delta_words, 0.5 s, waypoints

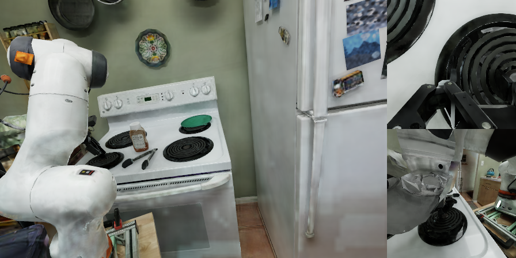R -534 442 913, 42 90 13, 38 -5 -92, 53. Camera 466, -6 38 92, 99 16 0

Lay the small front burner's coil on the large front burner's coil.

R left 5 up 36 near 56 tipnear 2 ccw 2 tipright 1 close 40
